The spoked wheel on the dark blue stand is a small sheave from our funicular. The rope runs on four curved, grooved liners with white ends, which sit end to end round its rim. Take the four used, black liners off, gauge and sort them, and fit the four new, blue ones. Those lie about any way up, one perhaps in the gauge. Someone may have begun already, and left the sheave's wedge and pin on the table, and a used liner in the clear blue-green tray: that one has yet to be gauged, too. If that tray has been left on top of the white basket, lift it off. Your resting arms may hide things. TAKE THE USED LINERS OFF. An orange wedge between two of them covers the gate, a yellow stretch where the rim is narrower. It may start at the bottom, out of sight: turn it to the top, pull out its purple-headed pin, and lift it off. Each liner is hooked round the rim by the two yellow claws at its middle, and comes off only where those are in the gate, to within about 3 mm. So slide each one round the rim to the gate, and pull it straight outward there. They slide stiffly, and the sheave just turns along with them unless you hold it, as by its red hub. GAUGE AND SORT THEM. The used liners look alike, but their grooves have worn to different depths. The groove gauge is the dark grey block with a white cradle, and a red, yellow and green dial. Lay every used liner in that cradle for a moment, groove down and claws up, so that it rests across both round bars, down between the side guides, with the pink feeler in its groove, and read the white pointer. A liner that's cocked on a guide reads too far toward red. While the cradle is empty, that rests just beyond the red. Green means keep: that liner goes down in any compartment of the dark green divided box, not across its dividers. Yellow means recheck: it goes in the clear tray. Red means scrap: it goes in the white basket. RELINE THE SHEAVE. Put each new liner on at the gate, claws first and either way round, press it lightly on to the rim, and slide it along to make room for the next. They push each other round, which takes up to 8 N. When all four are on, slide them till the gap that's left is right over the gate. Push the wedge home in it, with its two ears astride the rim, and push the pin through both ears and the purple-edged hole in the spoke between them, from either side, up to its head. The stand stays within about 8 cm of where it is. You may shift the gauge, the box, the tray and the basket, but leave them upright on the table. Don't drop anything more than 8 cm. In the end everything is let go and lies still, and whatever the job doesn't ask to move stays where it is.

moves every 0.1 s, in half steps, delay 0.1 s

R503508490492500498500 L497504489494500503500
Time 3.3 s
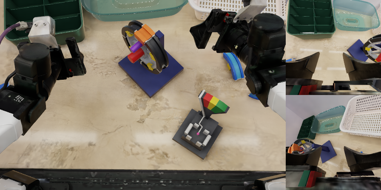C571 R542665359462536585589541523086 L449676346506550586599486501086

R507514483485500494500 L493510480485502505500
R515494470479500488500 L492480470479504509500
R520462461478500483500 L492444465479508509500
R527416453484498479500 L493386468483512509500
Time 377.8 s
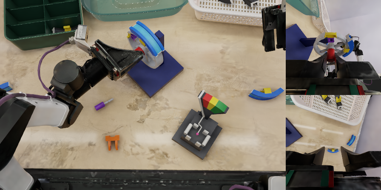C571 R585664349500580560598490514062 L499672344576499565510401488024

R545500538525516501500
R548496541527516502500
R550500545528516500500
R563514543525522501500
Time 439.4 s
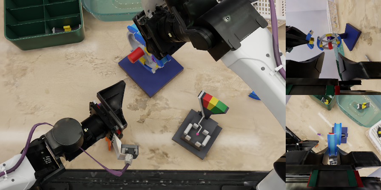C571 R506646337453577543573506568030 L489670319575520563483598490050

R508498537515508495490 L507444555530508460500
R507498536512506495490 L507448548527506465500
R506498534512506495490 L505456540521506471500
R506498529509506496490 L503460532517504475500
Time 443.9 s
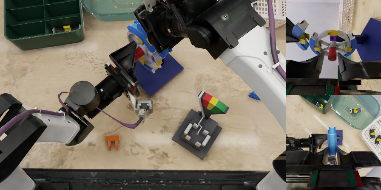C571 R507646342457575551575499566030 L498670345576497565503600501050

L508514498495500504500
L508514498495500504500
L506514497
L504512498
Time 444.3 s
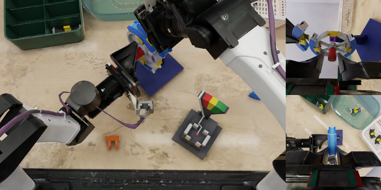C571 R507646342457575551575499566030 L499670345576498565503600501050

L500508500
L499504502
hold
hold
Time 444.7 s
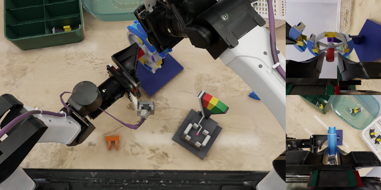C571 R507646342457575551575499566030 L499672345576500565501600499050

hold
hold
hold
L500498500501500498460
L500498500501500498460
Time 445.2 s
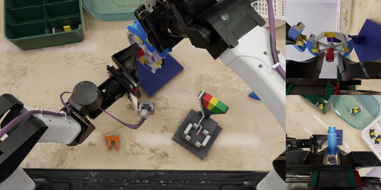C571 R507646342457575551575499566030 L499672345576500565501600499045

L500498500501500498470
L500500500500500500486
L500500500500500500486
L500500500500500500486
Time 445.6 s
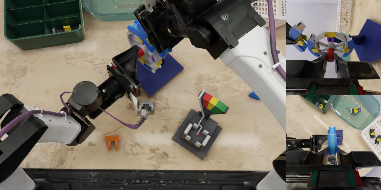C571 R507646342457575551575499566030 L499671345576499565501600499024

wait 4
L501506498489500491490
L501514498477502484490
L501516498464502475490
L501520498455502467490
L501520498431502448490
L502520497409504429490
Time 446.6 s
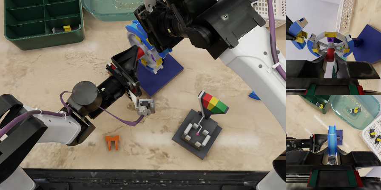C571 R507646342457575551575499566030 L499672345576498565513598488024

L503518495410504432490
R499500502 L508514491419506440490
R494500506502500501490 L507514492414508437490
R492500509502500504490 L507514492406508427490
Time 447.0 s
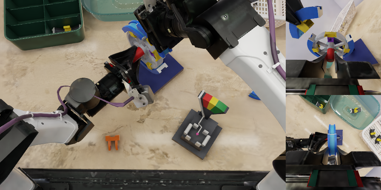C571 R507646342457575551575499566030 L499672345575498566539582459024

R490508510 L504508493420508438490
R487514511 L503504495441506454490
R486516513 L502500497461506471490
R483510513504500505490 L501498498473504482490
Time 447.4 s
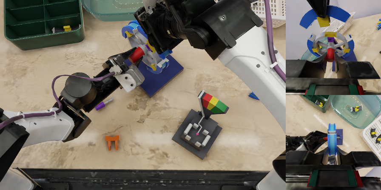C571 R507648342458576550575499566030 L499672345575498567560547435024

R484508512504500505490 L498498499483504490490
R485508510 L498496499490504494490
R486510508502500504490 L497496501492504498490
R487504506 L497496501494504499490
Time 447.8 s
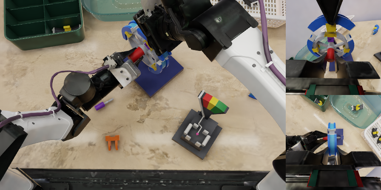C571 R507651342458576549575499566030 L499672345575498566562538431024

R488494509504500505490 L497496501
R488492509504500505490 L497496501
R488494509504500505490 L497496501
R486494508504500505490 L497496501
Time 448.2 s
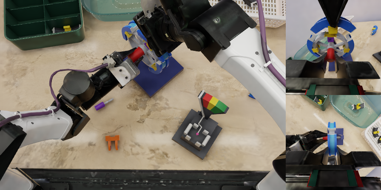C571 R507652342458577549575499566030 L499672345575499566562536430024

R486494508504500505490 L498496499
R489494507 L497496501
R492496507 L497496501
R494498506 L497496501
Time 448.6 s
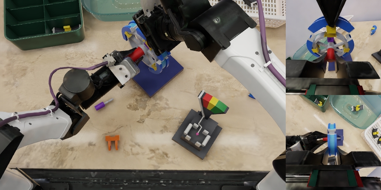C571 R506651343457576550576499566030 L499672345576500565561535429024

R496500502 L497496501
L498496499
L498496499
L498496499
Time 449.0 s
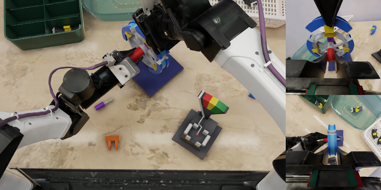C571 R506651344457575551576500565030 L499672345576501565561535429024

R499502502 L498496499
R497502501502500501490
R498504499
R498506496
R500506493
R500502493
R500496493
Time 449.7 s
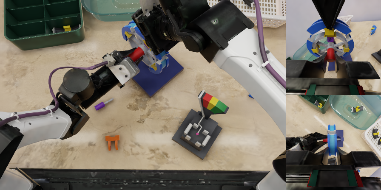C571 R506652344457575551576500565030 L499672345576501565561535429024

R500496493
R500496493
R500496493
R500496493
R500496493
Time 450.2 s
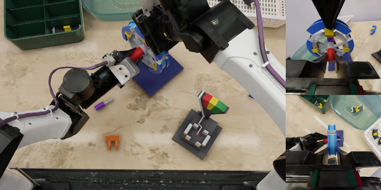C571 R506652344456574551576500565030 L499672345576501565561535429024

R500496493
R501496494
R500496496
R502494497
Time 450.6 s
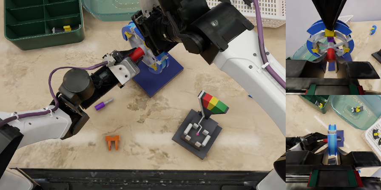C571 R505652344456574551576500565030 L499672345576501565561535429024

R502494497
R503496499
R503500502502500501490
R503506502
R505512503
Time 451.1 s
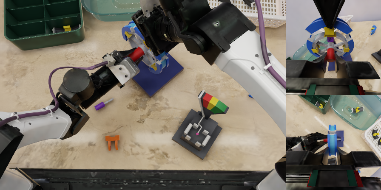C571 R506651343456574551576500565030 L499672345576501565561535429024

R503510506
R501504510
R500502512
R500502512
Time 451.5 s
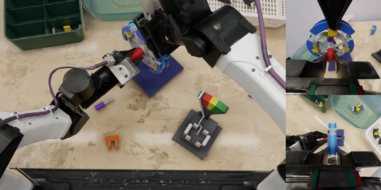C571 R506653342456574551576500565030 L499672345576501565561535429024

R500502512
R500502512
R500502512
R499504509
R500504504
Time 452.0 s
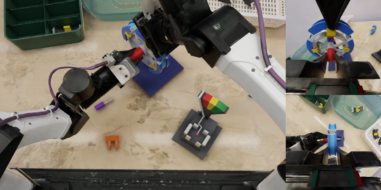C571 R506652343456573551576500565030 L499672345576501565561535429024

R499506502
R499506502
R502506501
R502504501
R500504500
R500504500
R500504500
R500504500
R500504500
R500504500
R501504498498500496490
R503506495496500495490
R504500498496500495490
R504494500495500497490
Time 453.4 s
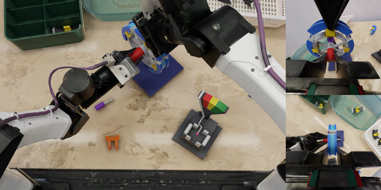C571 R506653343456573552576500566030 L499672345576501565561535429024

R503488502
R502484501
R504486500
R505492499
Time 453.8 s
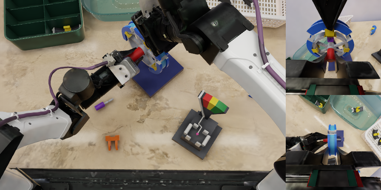C571 R505652343456574551575499566030 L499672345576501565561535429024

R504494498
R503494499
R503494499
R503494499
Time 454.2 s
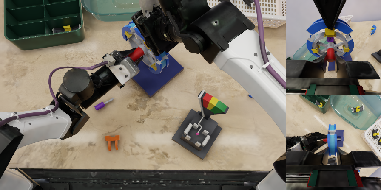C571 R506652343457575551575499566030 L499672345576501565561535429024

R503496499
hold
hold
hold
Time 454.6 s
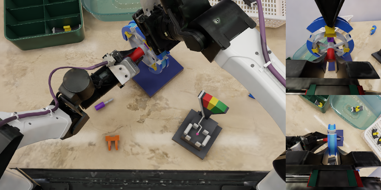C571 R506651343457575550576500565030 L499672345576501565561535429024

hold
hold
hold
R497500501502502501490
hold
R496500500503502502490
R497502498
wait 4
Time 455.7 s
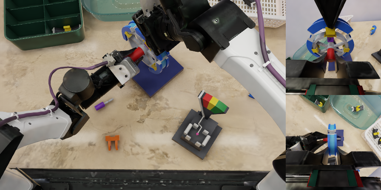C571 R506652343457575550575500566030 L499672345576501565561535429024

hold
R501490498
R501486498
R501486498
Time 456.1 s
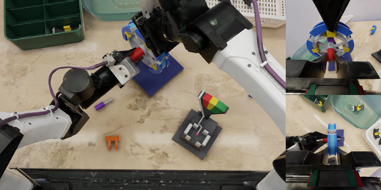C571 R506653344457575550576500565030 L499672345576501565561535429024

R501490498
hold
hold
R500506500
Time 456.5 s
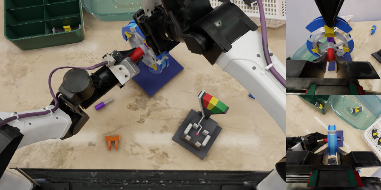C571 R506651343456573552576500565030 L499672345576501565561535429024

R500506500
R498506499
R498504499
R497504498500498500490
R498504499
R499504497
hold
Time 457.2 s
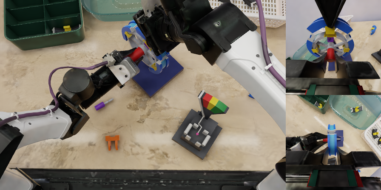C571 R506652343457574551576500565030 L499672345576501565561535429024

R498496499
R497494501
R498494499
R498496499
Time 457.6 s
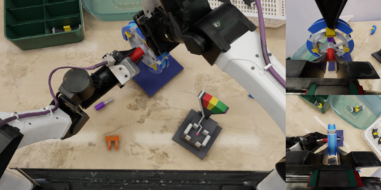C571 R506652343457574551576500565030 L499672345576501565561535429024

R498496499
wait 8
R497502501
R496506502
R496510502
R496510502
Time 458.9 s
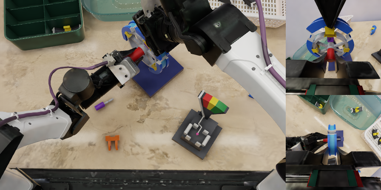C571 R506652343456573552576500565030 L499672345576501565561535429024

R499512502
R499506502
R499504502
hold
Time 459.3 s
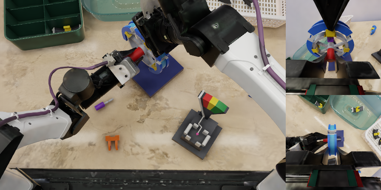C571 R506653343456574552576500565030 L499672345576501565561535429024

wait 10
R499502502
R498504503
R499508506
R498514508497500498490
R498518511
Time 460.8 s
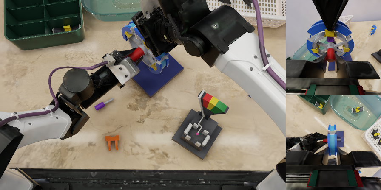C571 R505653344456573552576500565030 L499672345576501565561535429024

R498520511
R498524511496500495490
R498524511496500495490
R498524511496500495490
R498522511
R498522511
R498520511
R500508507
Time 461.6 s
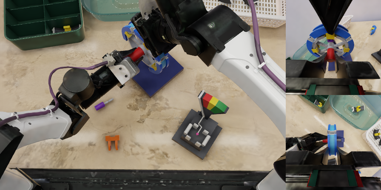C571 R505655344457574551576499565030 L499672345576501565561535429024

R502502504
R502502504
hold
hold
hold
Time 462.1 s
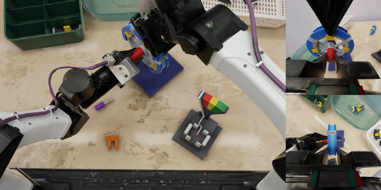C571 R505656344457575550576499565030 L499672345576501565561535429024

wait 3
L501500498496500495490
L503502495489502491490
L502502497472502477490
L503502495457502463490
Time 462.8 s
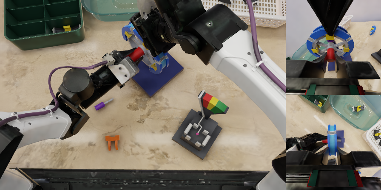C571 R505655345457575551576499565030 L499672345576501565561533428024

L503502495445502452490
L503502495439502446490
R501504498 L502502497434502443490
R503506499 L502502497432502442490
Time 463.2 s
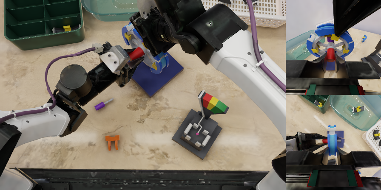C571 R505655345457574551575499566030 L499672345576501565564509424024

R504504498 L505498496435502444490
R502500497 L506494494441502445490
R502500497 L506494494436502440490
R502500497 L505494496428502433490
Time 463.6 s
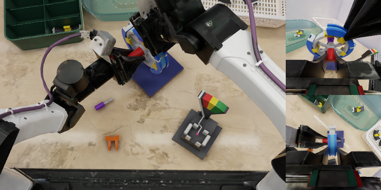C571 R505655345457574551575499566030 L499672344576502564562468428024

R503500495 L505494496427502430490
R503500495 L505494496429502431490
R503500495 L505494496430502434490
R503500495 L504494498431502435490
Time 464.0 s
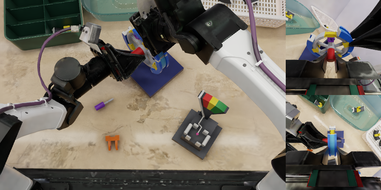C571 R504655345456574551575499566030 L500672344577502564548432445024

R503500495 L503496499436500440490
R503500495 L499496502442500444490
R503500495 L498500503457498459490
R503500495 L498504503469496470490
